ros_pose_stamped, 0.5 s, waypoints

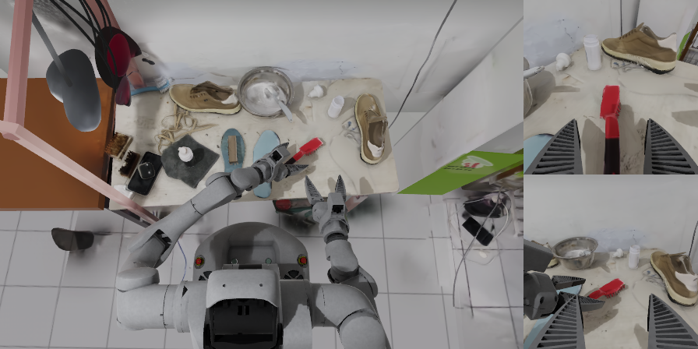R 368 -245 191, 87 1 -50, 1 -100 0, 99. L 497 -172 65, 49 -62 -62, -78 -62 0, 102. Camera 44 -24 1302, 29 -2 -96, -1 -100 1
right_pose: {position: {x: 0.3684, y: -0.2447, z: 0.1911}, orientation: {x: -0.865, y: -0.004, z: -0.502, w: 0.005}}
right_gripper: {position: 0.0991}
left_pose: {position: {x: 0.4969, y: -0.1724, z: 0.0651}, orientation: {x: 0.810, y: -0.391, z: 0.395, w: 0.189}}
left_gripper: {position: 0.1017}

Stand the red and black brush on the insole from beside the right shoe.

right_pose: {position: {x: 0.3684, y: -0.2445, z: 0.1909}, orientation: {x: -0.865, y: -0.004, z: -0.502, w: 0.005}}
right_gripper: {position: 0.0998}
left_pose: {position: {x: 0.5055, y: -0.1834, z: 0.0306}, orientation: {x: 0.808, y: -0.396, z: 0.393, w: 0.190}}
left_gripper: {position: 0.0640}
